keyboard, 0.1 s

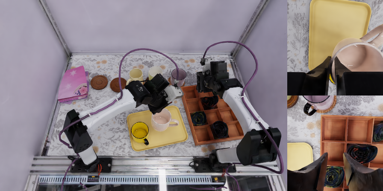R 288 791 530, -14 74 65, 98 2 20, 32. L 69 775 392, 51 84 17, 33 0 -95, 7. Camera 976, -1 86 52, 100 1 0

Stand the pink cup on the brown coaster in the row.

R> d1 r1 s3 L> x7
